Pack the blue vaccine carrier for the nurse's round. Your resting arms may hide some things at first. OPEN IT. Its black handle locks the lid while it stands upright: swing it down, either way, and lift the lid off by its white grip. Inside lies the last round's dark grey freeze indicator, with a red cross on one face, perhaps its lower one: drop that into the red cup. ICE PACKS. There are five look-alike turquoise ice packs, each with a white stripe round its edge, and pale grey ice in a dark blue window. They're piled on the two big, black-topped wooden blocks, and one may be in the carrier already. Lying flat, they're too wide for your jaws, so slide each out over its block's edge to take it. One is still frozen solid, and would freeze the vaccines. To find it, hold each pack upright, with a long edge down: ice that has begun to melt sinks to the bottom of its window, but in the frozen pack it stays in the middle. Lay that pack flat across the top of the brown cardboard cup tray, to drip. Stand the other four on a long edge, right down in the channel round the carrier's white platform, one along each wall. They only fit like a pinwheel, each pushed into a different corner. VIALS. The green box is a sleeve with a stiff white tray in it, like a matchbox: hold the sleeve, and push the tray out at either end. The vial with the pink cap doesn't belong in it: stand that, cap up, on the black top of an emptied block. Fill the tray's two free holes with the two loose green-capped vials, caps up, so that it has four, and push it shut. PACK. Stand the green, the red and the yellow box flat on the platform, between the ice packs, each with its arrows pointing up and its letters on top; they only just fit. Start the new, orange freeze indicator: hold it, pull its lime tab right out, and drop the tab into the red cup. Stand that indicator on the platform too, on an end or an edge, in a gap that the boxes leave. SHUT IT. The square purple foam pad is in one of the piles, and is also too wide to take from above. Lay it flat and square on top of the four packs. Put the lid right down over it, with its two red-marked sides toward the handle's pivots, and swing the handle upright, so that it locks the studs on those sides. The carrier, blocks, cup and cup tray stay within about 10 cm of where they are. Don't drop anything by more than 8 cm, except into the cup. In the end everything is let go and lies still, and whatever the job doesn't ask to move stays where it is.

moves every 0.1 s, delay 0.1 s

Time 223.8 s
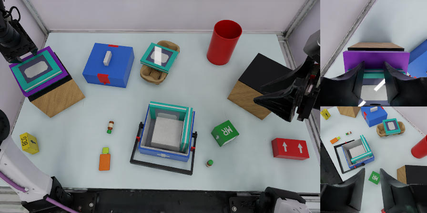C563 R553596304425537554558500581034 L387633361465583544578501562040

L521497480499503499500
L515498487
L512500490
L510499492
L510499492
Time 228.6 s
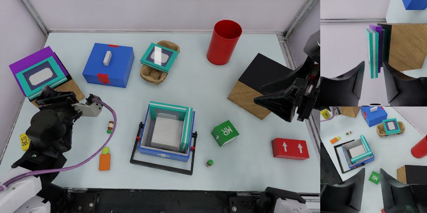C563 R553596303425537554558500581034 L418631327479516596510598486040

hold
hold
hold
hold
L499496506502502499500
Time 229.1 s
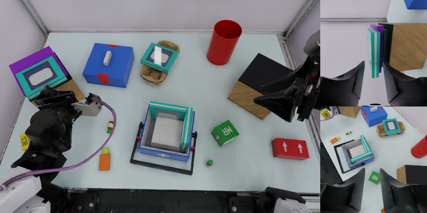C563 R553596303425537554558500581034 L417631327478516596510599486040

L497491513504503499500
L495491518504504500500
L492492520504503500500
L492495520504504500500
L493496520504504500500
L493502516502503500500
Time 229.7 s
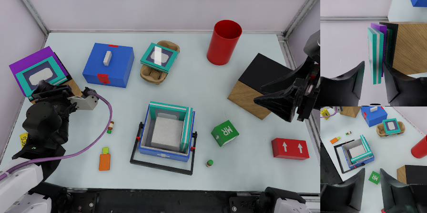C563 R553596303425538554558500581034 L413631332476516596510599486040

L493507511500503500500
L497504507500503500500
L499500504501503500500
L503498503502503500500
L503497503502503499500
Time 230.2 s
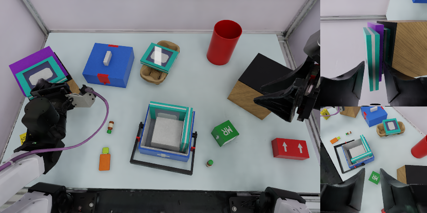C563 R553596303425538554558500581034 L410634335476518595510598485040

L502498503502503499500
L502498503501503500500
L502498502
hold
hold
